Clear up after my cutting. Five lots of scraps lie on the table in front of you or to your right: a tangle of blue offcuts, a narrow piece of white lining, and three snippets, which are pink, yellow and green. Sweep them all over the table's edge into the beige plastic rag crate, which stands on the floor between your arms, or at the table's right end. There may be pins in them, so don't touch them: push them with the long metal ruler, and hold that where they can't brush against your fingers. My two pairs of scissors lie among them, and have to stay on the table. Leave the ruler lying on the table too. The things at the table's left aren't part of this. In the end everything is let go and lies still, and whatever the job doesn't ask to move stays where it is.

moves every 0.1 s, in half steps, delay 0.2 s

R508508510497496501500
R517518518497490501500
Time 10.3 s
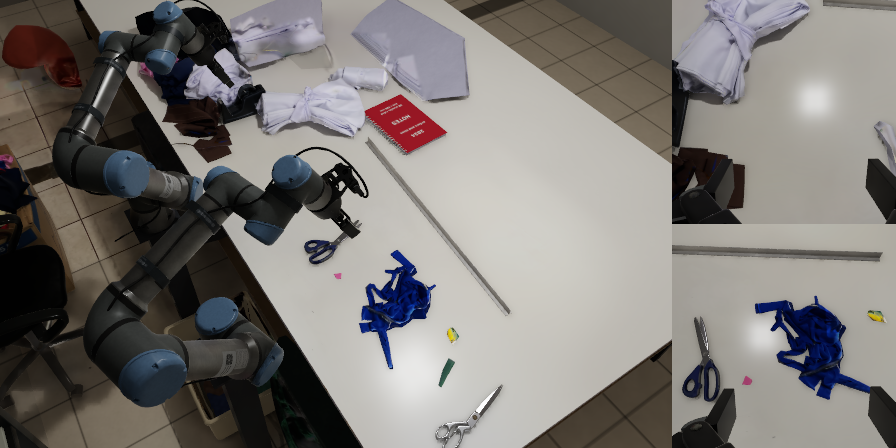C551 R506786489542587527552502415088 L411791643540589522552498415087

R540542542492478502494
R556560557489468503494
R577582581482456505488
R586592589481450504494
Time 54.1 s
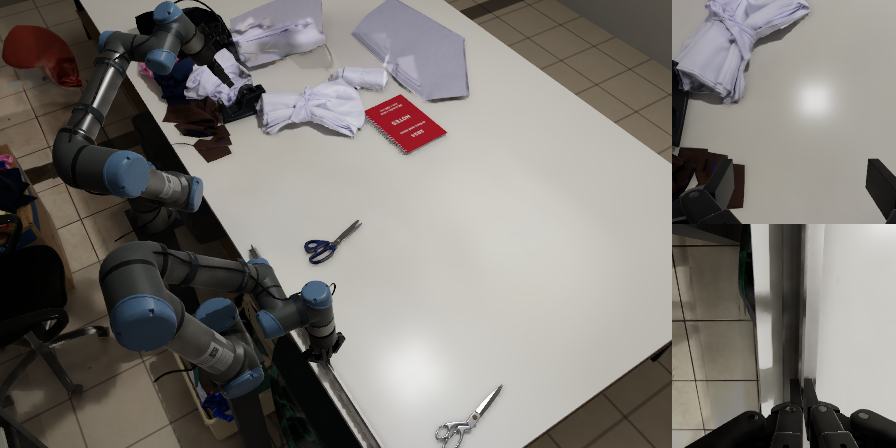C551 R492885442506599490584500553004 L411791643540589522552498415087

R510510511
hold
hold
hold
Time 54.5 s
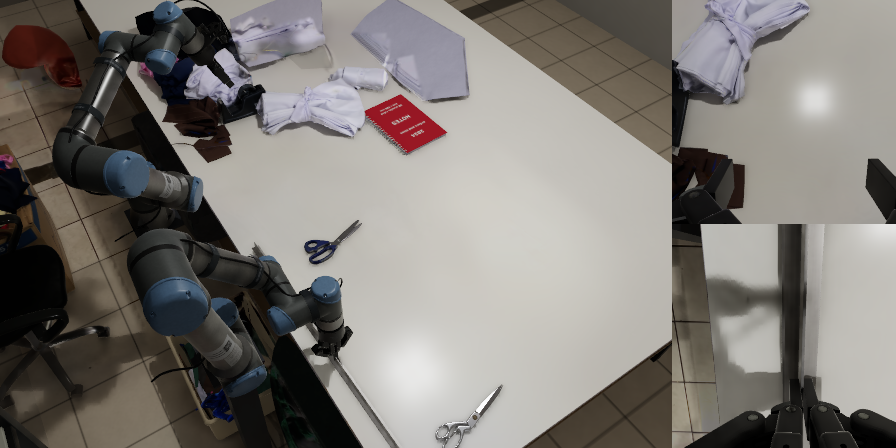C551 R496888447506599491583500555004 L411791643540589522552498415087

hold
R500500500500500500540
R500500500500500500540
R500500500500500500540
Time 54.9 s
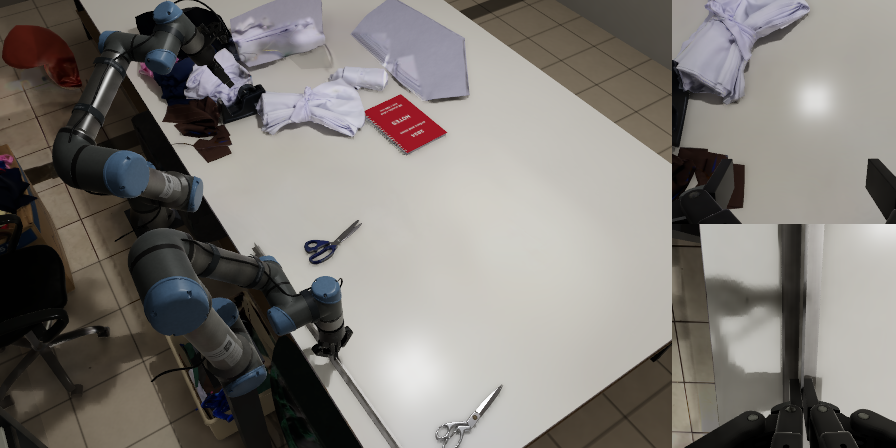C551 R496888447506599491583500555004 L411791643540589522552498415087

R500498500500500500528
R500484500500500500516
R500470500
R502434501
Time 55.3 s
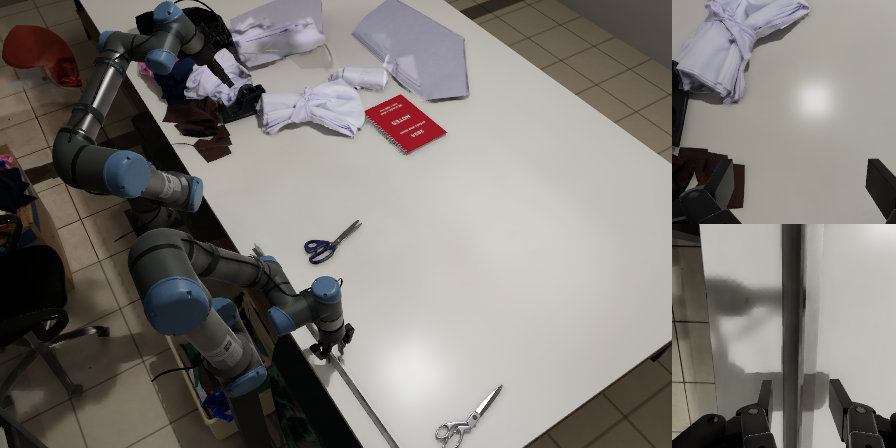C551 R496888447506599491583501555042 L411791643540589522552498415087

R500408500
R502388501
R500392500
R502418501
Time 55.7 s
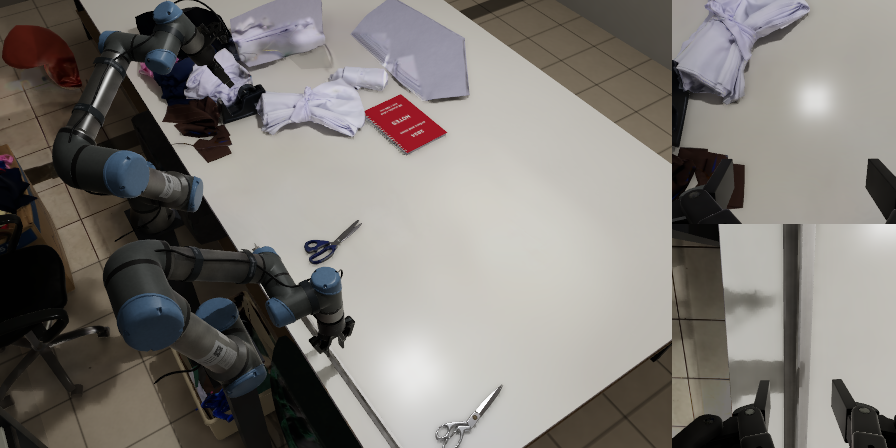C551 R496873447506599491583501555044 L411791643540589522552498415087

R500442500
R500474500
R500488500
hold
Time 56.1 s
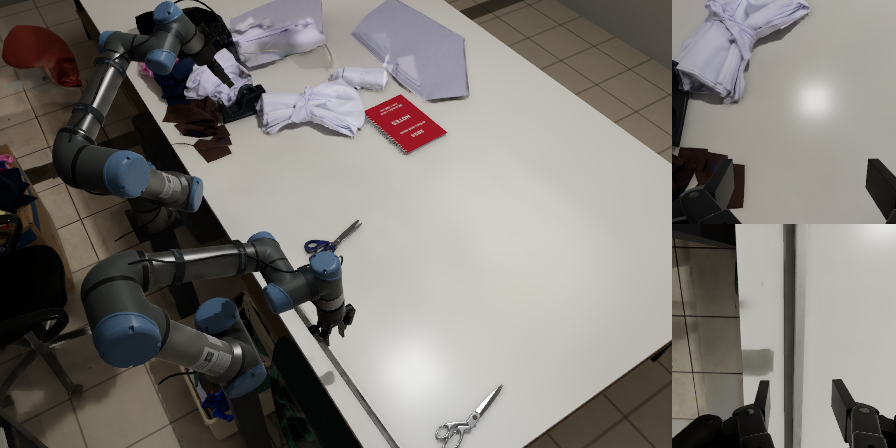C551 R496861447506599491583500555044 L411791643540589522552498415087

hold
hold
hold
hold
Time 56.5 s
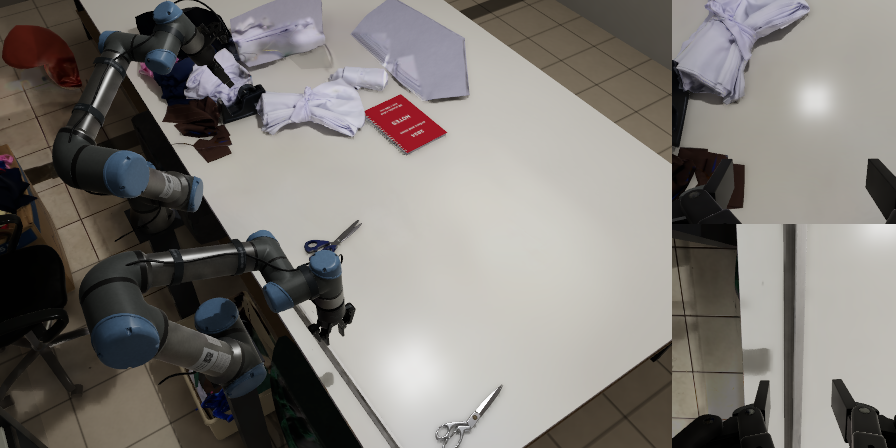C551 R496861447506599491583500555044 L411791643540589522552498415087

hold
hold
hold
hold
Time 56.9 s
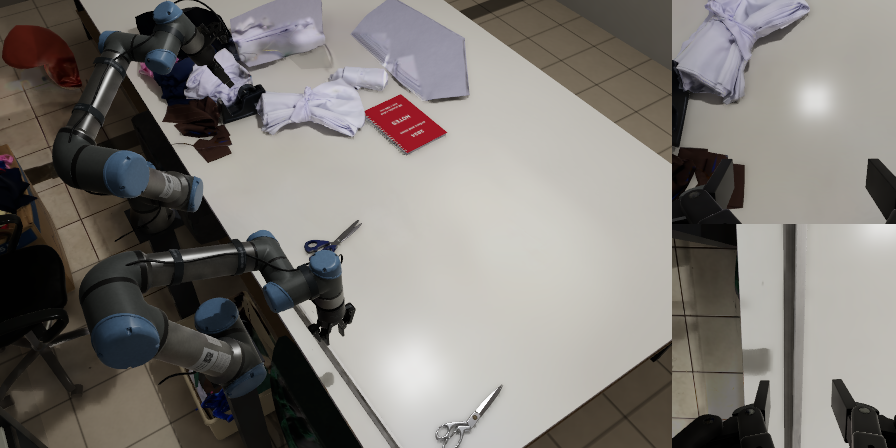C551 R496861447506599491583500555044 L411791643540589522552498415087

hold
hold
hold
hold
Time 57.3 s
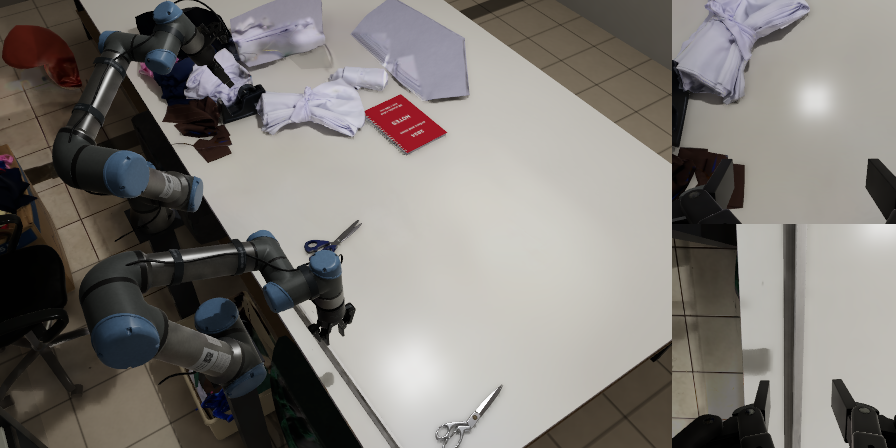C551 R496861447506599491583500555044 L411791643540589522552498415087

done
